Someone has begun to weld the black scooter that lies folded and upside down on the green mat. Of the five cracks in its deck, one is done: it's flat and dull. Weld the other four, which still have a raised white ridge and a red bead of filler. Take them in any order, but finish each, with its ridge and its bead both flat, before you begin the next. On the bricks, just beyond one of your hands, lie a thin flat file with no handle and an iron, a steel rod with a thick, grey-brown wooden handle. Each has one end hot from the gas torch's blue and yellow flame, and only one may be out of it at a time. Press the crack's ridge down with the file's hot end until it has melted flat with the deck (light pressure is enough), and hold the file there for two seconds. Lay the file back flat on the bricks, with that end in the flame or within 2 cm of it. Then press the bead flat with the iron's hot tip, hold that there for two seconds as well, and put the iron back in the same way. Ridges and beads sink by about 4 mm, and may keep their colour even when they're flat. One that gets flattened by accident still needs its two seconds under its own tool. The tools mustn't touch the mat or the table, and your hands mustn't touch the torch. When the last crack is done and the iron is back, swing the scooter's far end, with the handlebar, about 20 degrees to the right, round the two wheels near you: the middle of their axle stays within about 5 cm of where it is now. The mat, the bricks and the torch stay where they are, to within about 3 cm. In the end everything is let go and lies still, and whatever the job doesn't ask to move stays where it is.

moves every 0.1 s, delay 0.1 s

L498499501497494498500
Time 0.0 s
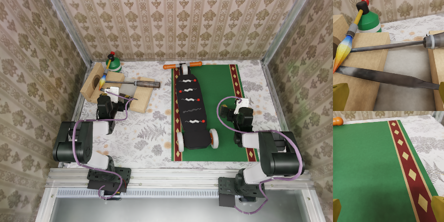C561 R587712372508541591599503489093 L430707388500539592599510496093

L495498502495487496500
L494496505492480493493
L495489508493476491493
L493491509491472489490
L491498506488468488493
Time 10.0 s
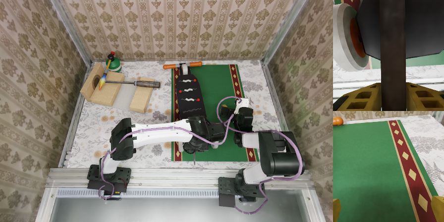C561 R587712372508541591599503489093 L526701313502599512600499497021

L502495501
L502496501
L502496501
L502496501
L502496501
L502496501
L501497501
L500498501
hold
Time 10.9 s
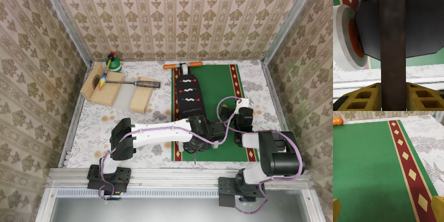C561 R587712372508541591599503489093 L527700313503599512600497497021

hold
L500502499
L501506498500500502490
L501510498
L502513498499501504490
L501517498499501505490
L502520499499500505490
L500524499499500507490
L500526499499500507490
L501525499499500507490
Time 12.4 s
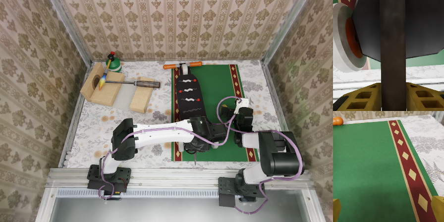C561 R587712372508541591599503489093 L527702313501599512600499496021

L501516499499500504490
L501510499
L501506499
L500505499
L500505499
L500505499
L500504499
L500503499
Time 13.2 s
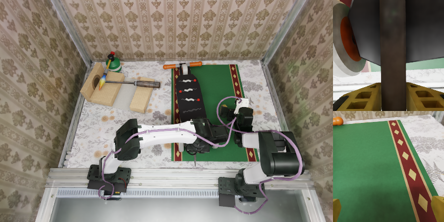C561 R587712372508541591599503489093 L527706313498599512600503496021

L500503499
L500502499
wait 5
L499502500
hold
hold
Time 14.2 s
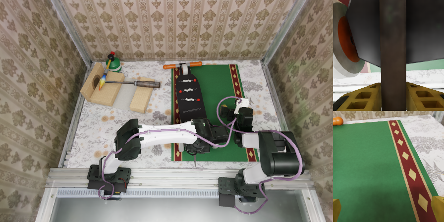C561 R587712372508541591599503489093 L528707313498599512600503496021

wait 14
L499485504501499497490
L499471508503497493490
L498462516505494489490
L497453525507492486490
L495449544510487483490
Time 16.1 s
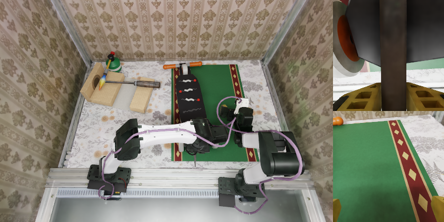C561 R587712372508541591599503489093 L527704313501599512600500498021

L494450559513483482490
L489460575517478484490
L486467586520476487490
L478478589519474491490
L472484589518474493490
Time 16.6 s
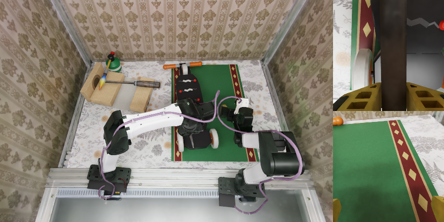C561 R587712372508541591599503489093 L521697337507598521597488523021

L464489586517474496490
L460491583516475497490
L455492579515475498490
L451495577515475500490
L445496573515474501490
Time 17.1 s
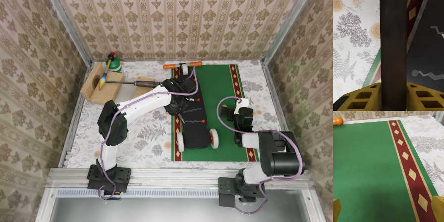C561 R587712372508541591599503489093 L506699362500596529586486549021

L442496570515474502490
L436498566514474503490
L433498563514474504490
L428498558513474504490
L425498554513474505490
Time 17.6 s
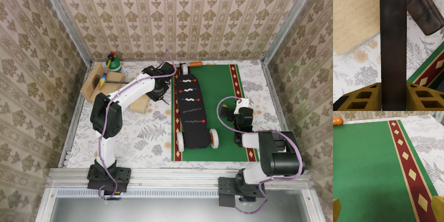C561 R587712372508541591599503489093 L479702386487594533564483575021

L423499548513475506490
L422500544512476507490
L425503537510478508490
L427506533508480509490
L435511526506483510490
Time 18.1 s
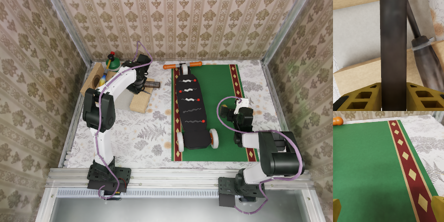C561 R587712372508541591599503489093 L451706398474592530540482590021

L441515521503487511490
L452518515501491511490
L459519513500493511490
L469516511500496510490
L475513510500498510490
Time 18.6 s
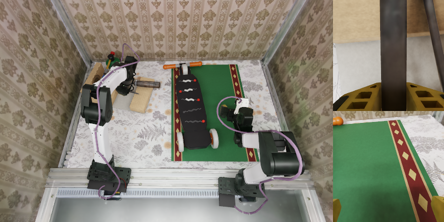C561 R587712372508541591599503489093 L436717401467592520528490595021

L488512500496500505490
L498513490492502501490
L499507492494502501490
L498503494495502501490
L496500497497501503490
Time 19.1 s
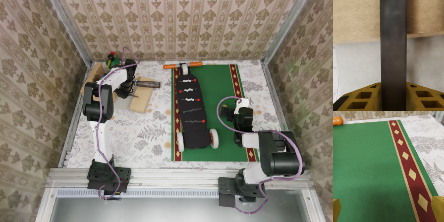C561 R587712372508541591599503489093 L435721399468594514528495596021

L495498499499501504490
L494498500499501504490
L494497501500501504490
L494497501500501504490
L495497502500501504490
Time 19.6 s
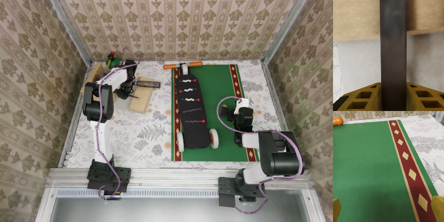C561 R587712372508541591599503489093 L436722398469594512529497596021

L495497502501500504490
L495497502501500503490
L497496503
L498497503
L499497503
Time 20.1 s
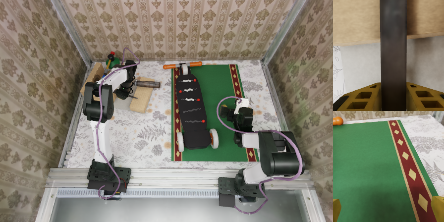C561 R587712372508541591599503489093 L434722398466593512530499595021

L500497502
L501498502
L501498502
L501498502
L501498502
L501498502
hold
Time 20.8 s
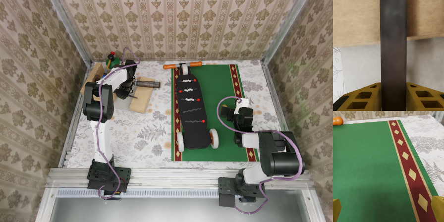C561 R587712372508541591599503489093 L434722398465593513530498595021

hold
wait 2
L500511497497500500490
L499522495494500501490
L499526494493500501490
L499526493493500501490
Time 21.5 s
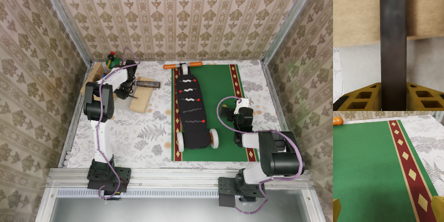C561 R587712372508541591599503489093 L434724398465593511530500595021

L499517495495500501490
L499516495496500501490
L500509497498500500507
L500502498500500500500
L500502498500500500534
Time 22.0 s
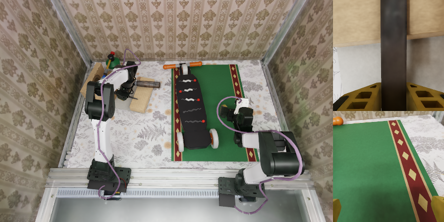C561 R587712372508541591599503489093 L434725398465593509530502595021

L500502498500500500534
L500502498500500500520
L500502498
L500503498
L500503498
L501490501503500499500
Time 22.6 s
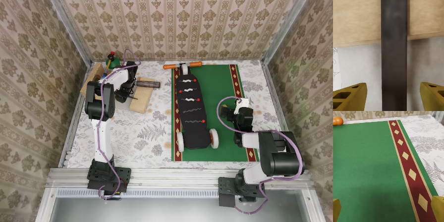C561 R587712372508541591599503489093 L434725398464593509530502595054

L502476505507500498500
L508462511512499496509
L514449516516498493509
L527447520518497488509
L537449523519497483500
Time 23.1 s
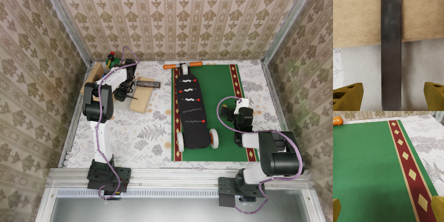C561 R587712372508541591599503489093 L435717400466592517528493596064

L555461524516496479500
L566471524514496475500
L572478525512495474500
L573487522508494474500
L565502518504493478500
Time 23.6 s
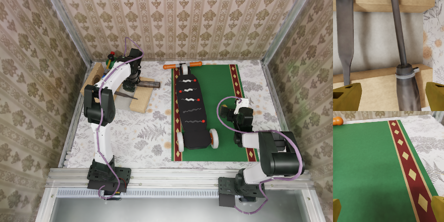C561 R587712372508541591599503489093 L455704409486593535521469593065

L557516513499494481500
L543527507495495485500
L533530507494496488500
L522527505494497492494
L517525504495498494494
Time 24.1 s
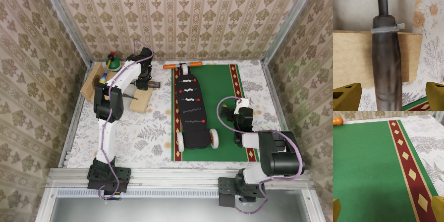C561 R587712372508541591599503489093 L468711413495595532512469594065

L505521503496498499492
L495519503497498504500
L496513503499499504500
L497508504
L500506504
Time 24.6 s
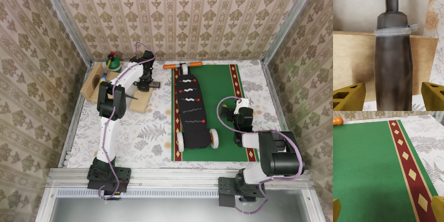C561 R587712372508541591599503489093 L468717413492595529511472595057

L501506503
L502506502
L502506502
L501506501
L502505502
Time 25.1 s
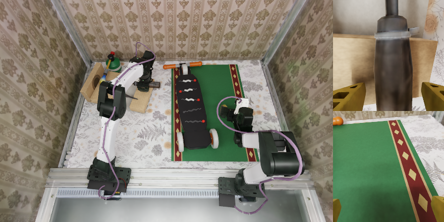C561 R587712372508541591599503489093 L467717413490595529511472596057

L502501502
L502498502
L501498502
L501498501
L501499501
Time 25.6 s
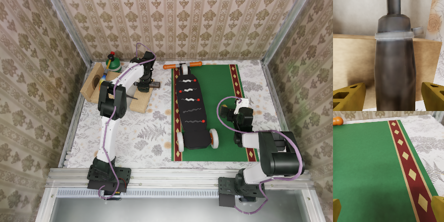C561 R587712372508541591599503489093 L467718413490595528511473596057

hold
hold
L501499500500500499460
L501500500500500499460
L501500500500500499462
L501500499499500499464
